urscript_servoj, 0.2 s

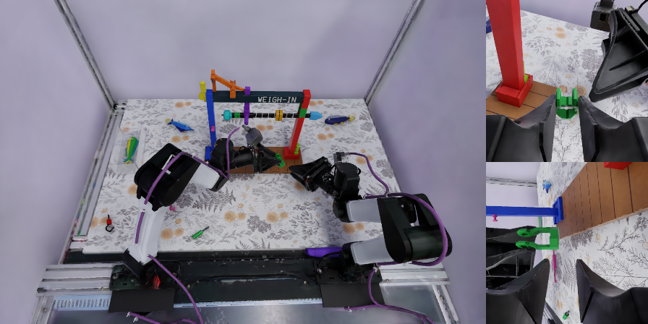R joints 6 78 13 47 -26 69, 310 -169 110, 81 52 -28, -10 -34 -94, 29. L joints -38 122 58 67 39 -12, 344 -107 139, 22 -97 6, -96 -21 16, 23. Camera -199 42 899, 57 -4 -82, -3 -100 2
servoj([0.1040, 1.3676, 0.2323, 0.8176, -0.4530, 1.2045]) # right
rq_move(169) # right
servoj([-0.6654, 2.1258, 1.0172, 1.1727, 0.6750, -0.2088]) # left
rq_move(187) # left

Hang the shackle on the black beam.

servoj([0.1111, 1.3674, 0.2313, 0.8399, -0.4411, 1.2134]) # right
rq_move(172) # right
servoj([-0.6654, 2.1291, 1.0193, 1.1620, 0.6712, -0.2067]) # left
rq_move(255) # left
